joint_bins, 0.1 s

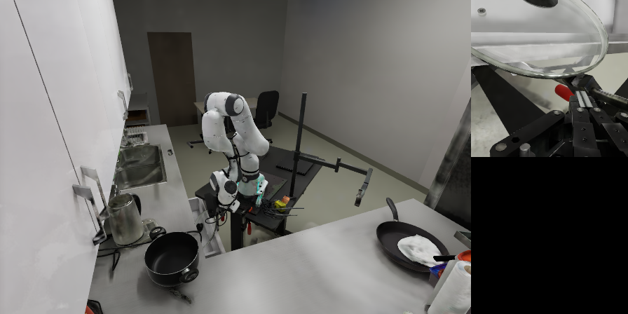R joints -17 23 10 -160 -74 145 -75, 221 -81 37, -26 -47 -84, -52 -67 53, 0. Camera 1088 642 967, -74 -51 -45, -57 82 0

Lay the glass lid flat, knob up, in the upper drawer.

129 135 126 132 122 128 134 0
